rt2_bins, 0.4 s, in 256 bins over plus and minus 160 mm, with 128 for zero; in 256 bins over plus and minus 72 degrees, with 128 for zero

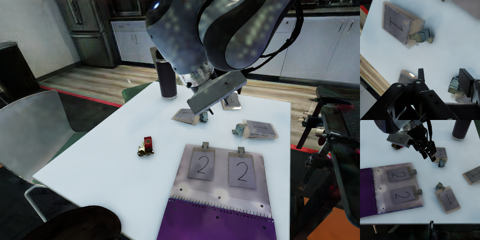R 509 70 149, -24 -47 -85, 71 51 -49, 50. Camera 403 541 467, 37 -70 -61, -91 -42 -7

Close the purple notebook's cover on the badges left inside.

0 126 131 128 127 132 134 109
